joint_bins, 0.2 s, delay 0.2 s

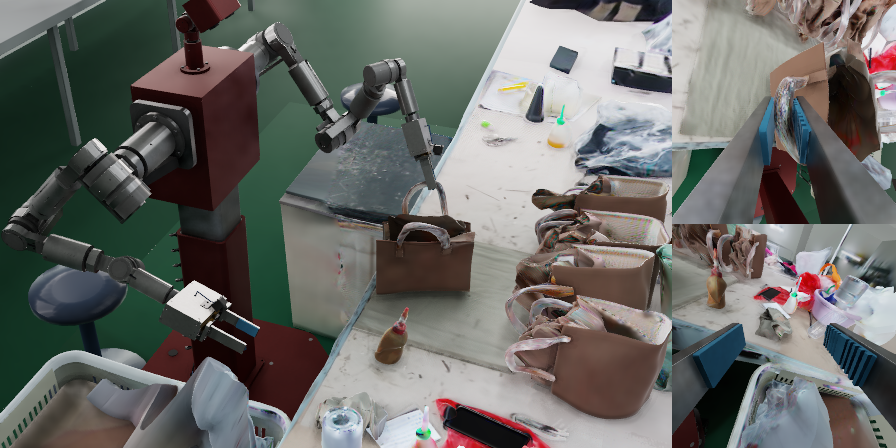R joints 46 -91 80 122 -47 -12 -158, 288 -392 179, 94 0 -34, 11 -94 32, 74. L joints -128 -96 112 -107 -18 110 -46, 519 217 250, 44 -34 -83, 9 -90 42, 15. Camera 885 -1471 1295, -29 77 -56, 94 35 0

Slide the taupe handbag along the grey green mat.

128 128 128 128 128 128 128 255 133 126 156 120 149 134 87 0
